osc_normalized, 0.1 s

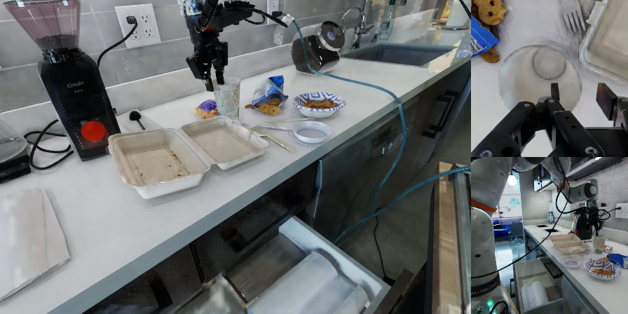R 671 -10 119, -1 -12 -99, -1 99 -12, 41. Camera 239 466 301, 52 -65 -56, -81 -58 -8

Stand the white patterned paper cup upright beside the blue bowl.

[0.001, -0.001, -0.011, 0.000, 0.000, 0.000, 0.01]
